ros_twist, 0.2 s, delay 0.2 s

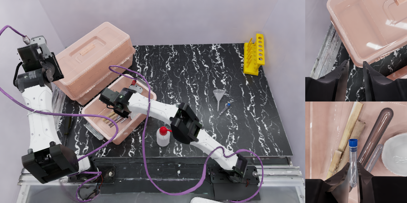R 291 190 49, 50 6 -86, -43 -85 -31, 10. L 336 426 297, 76 27 -59, 34 -94 1, 26. Camera -176 11 941, 50 3 -86, 1 -100 -3

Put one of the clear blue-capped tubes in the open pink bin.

right_twist: {linear: {x: 0.000, y: 0.002, z: 0.001}, angular: {x: 0.00, y: 0.00, z: 0.00}}
right_gripper: {position: 0.000}
left_twist: {linear: {x: 0.000, y: 0.000, z: 0.000}, angular: {x: 0.00, y: 0.00, z: 0.00}}
left_gripper: {position: 0.026}
